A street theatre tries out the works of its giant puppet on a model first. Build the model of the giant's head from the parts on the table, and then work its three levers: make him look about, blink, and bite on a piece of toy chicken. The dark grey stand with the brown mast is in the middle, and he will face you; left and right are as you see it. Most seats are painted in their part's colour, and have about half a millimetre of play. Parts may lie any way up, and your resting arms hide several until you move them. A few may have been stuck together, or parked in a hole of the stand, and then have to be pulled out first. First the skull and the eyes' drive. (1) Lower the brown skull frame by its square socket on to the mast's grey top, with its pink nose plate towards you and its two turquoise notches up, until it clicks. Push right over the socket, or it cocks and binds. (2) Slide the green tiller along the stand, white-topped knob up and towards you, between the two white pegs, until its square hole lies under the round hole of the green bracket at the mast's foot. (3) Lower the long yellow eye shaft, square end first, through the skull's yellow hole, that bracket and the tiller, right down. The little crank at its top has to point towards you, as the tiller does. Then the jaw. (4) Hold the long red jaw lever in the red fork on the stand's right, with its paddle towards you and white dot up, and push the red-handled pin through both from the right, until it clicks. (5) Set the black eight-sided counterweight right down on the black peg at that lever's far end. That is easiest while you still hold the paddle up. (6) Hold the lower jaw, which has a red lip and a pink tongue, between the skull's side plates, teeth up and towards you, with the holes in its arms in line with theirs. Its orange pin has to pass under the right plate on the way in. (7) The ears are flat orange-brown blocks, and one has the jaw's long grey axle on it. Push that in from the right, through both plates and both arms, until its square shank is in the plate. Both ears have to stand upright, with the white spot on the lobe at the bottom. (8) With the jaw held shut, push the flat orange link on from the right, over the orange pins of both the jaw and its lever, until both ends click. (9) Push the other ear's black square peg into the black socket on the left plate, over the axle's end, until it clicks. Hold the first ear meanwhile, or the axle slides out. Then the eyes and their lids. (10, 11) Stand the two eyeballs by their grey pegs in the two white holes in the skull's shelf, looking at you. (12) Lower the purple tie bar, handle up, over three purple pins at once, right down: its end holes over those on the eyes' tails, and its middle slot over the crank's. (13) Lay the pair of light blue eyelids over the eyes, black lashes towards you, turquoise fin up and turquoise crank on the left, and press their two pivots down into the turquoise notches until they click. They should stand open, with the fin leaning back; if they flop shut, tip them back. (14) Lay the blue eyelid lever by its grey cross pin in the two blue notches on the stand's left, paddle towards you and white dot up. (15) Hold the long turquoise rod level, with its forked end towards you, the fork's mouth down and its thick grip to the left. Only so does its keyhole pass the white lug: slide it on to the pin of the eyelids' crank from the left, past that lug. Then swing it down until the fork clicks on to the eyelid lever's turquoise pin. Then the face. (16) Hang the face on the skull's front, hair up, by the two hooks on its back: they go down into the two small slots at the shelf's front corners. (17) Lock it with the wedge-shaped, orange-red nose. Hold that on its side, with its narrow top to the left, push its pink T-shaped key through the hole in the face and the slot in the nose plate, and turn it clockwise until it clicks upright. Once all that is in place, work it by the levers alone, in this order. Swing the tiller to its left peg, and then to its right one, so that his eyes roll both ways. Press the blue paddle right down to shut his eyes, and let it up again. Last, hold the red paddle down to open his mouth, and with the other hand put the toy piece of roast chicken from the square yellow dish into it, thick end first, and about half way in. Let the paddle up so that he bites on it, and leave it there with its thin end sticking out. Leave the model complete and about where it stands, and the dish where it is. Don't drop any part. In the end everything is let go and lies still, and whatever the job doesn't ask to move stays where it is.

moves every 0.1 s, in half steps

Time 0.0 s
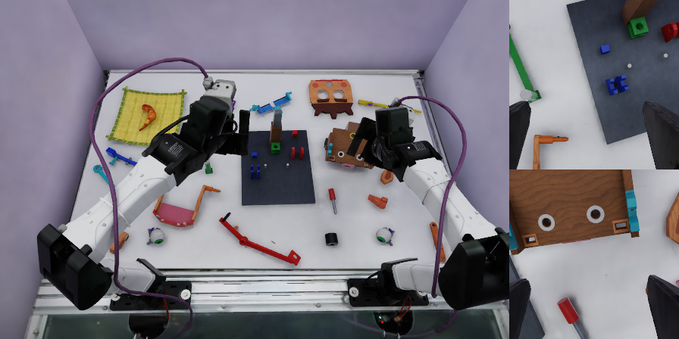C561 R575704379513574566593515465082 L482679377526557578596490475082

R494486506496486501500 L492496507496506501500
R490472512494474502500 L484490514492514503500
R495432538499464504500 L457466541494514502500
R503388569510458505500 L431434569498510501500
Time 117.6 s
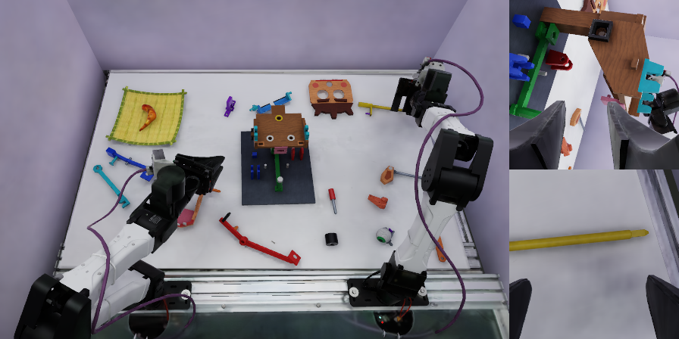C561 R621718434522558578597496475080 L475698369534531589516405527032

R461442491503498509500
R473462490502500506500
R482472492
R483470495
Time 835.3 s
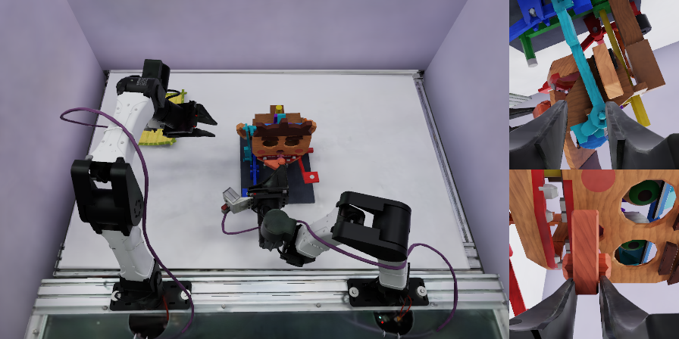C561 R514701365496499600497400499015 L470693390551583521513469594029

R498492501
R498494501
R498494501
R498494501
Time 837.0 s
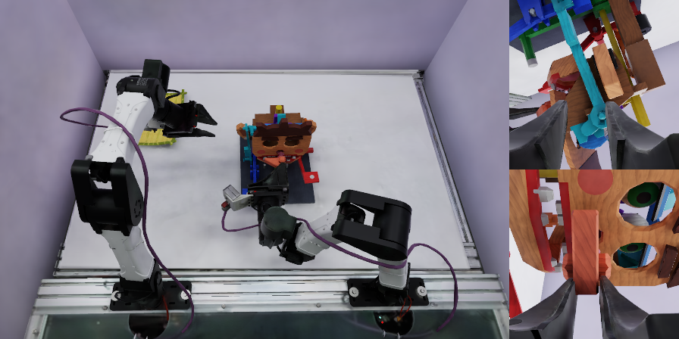C561 R514700367497499600498400499015 L470693390551583521513469594029

hold
R498496501
R498494501
R500494500
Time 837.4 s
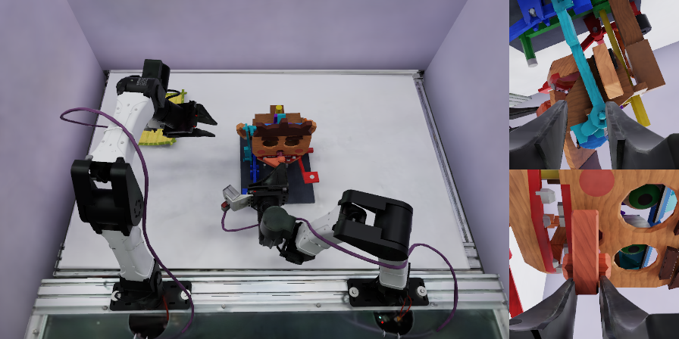C561 R514700367496499600498400499015 L470693390551583521513469594029

R500496500
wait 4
R500500500
R499500504
R500500506
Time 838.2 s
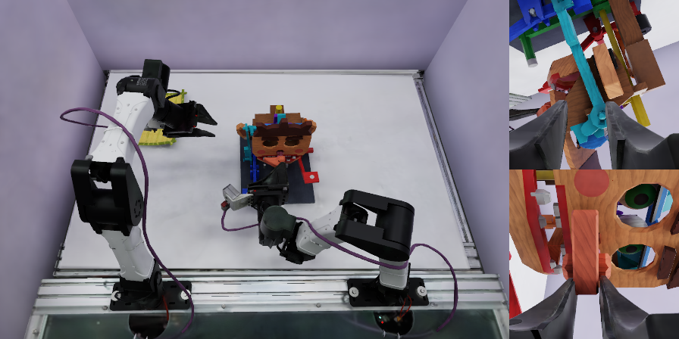C561 R514700367496499600499400499015 L470693390551583521513469594029

R500500506
R501502504
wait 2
R498502501
hold
R499502504
R500502506
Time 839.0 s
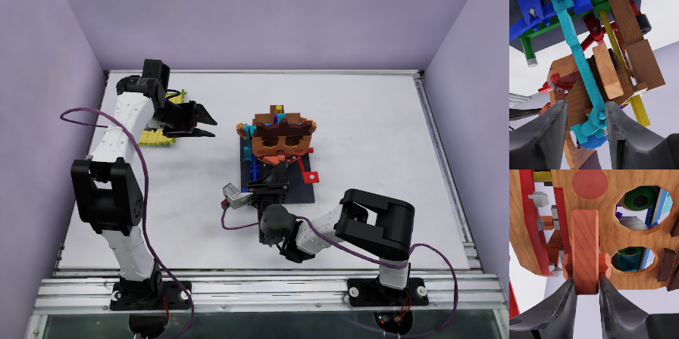C561 R514699368496499600499400499015 L470693390551583521513469594029

R500502506
R499502504
hold
R500500500
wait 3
R499502496
R498504494
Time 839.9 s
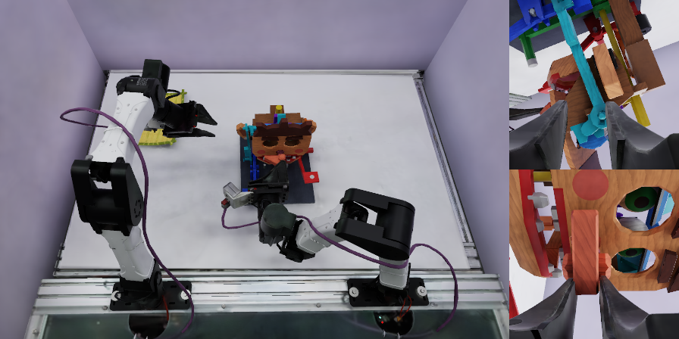C561 R514699368496499600499400499015 L470693390551583521513469594029

R500504494
R500504494
R500504494
R500504494
R500504494
R501504496
R501504497
R501504497
R501504497
R501504497
hold
R501504497
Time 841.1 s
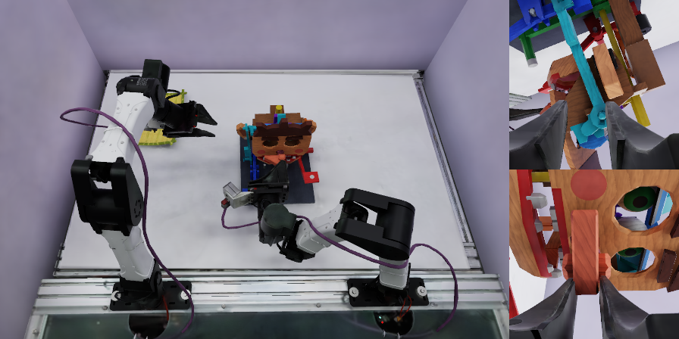C561 R514699368496499600500400499015 L470693390551583521513469594029

R501504497
R502504499
R502504499
R502504499
R502504499
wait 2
R501502502
R501502504
R501502508
R500502511
R501500515
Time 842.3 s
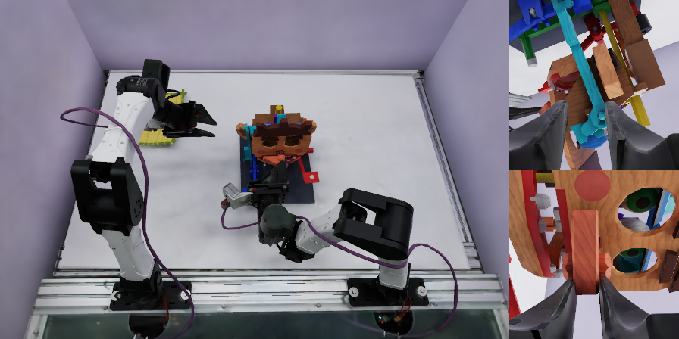C561 R514700368496499600499400499015 L470693390551583521513469594029

R499500515
R498498513
R500498513
R498498511
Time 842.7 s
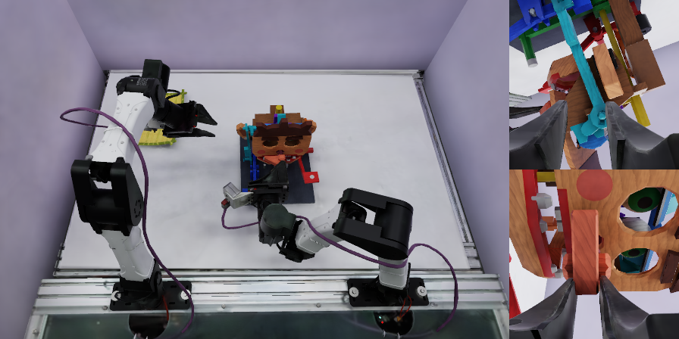C561 R514700368496499600499400499015 L470693390551583521513469594029

R498498511
R498498511
R500498511
R500500500
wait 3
R502500493
R504500488
R504500482
R502500482
R503500478
R503500473
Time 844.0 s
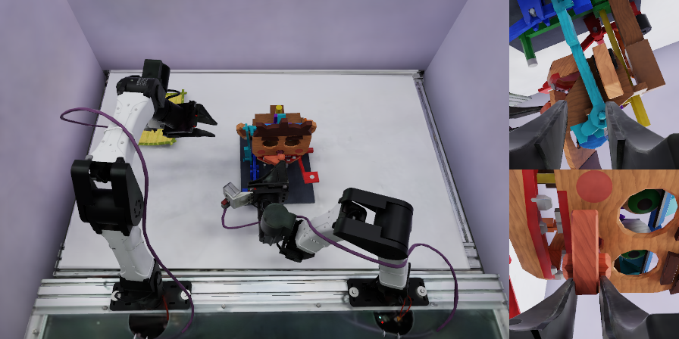C561 R514700368496499600499400499015 L470693390551583521513469594029

R504498469
R503498471
R505498477
R508498482
